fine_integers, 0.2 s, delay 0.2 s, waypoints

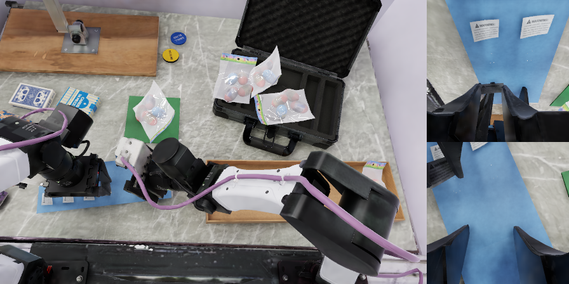R 214 117 20, 20 81 -55, 97 -24 0, 53. L 187 189 54, -1 -7 -100, 100 1 -1, 26. Camera 13 4 707, 41 -9 -91, 0 -100 9
21413,11734,1963,-18489,-14406,-9983,5289,18660,18892,5379,21784,22058,-863,2567

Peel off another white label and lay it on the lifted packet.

21918,12732,3463,-18265,-14315,-10298,5222,19160,18890,7879,22246,20537,-2152,1893
